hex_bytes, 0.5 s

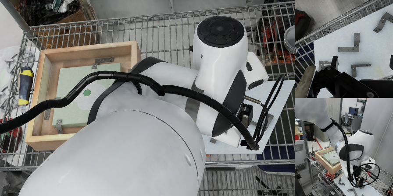R 49 732 309, 1 100 0, -89 1 45, 88. Camera 866, -14 88 45, 99 16 0

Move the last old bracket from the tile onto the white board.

800802805800800800000
